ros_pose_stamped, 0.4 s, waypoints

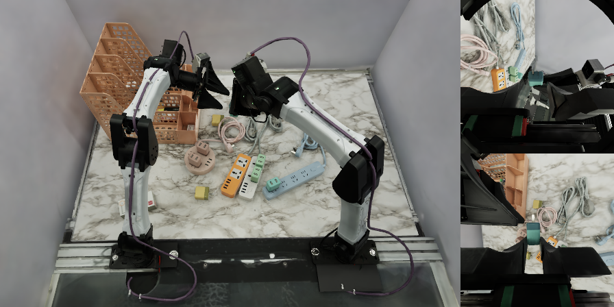R 385 16 233, 64 28 -72, 7 -95 -31, 26. L 431 62 230, -2 -95 -32, 2 -33 95, 64. Camera -180 46 948, 50 -1 -87, -2 -100 0
right_pose: {position: {x: 0.3848, y: 0.0158, z: 0.2333}, orientation: {x: -0.926, y: 0.019, z: -0.342, w: 0.160}}
right_gripper: {position: 0.0265}
left_pose: {position: {x: 0.4313, y: 0.0620, z: 0.2305}, orientation: {x: 0.814, y: 0.000, z: -0.015, w: 0.581}}
left_gripper: {position: 0.0643}

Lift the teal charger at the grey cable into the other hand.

right_pose: {position: {x: 0.3836, y: 0.0149, z: 0.2318}, orientation: {x: -0.928, y: 0.019, z: -0.338, w: 0.157}}
right_gripper: {position: 0.0000}
left_pose: {position: {x: 0.4309, y: 0.0596, z: 0.2289}, orientation: {x: 0.814, y: 0.002, z: -0.018, w: 0.581}}
left_gripper: {position: 0.0647}
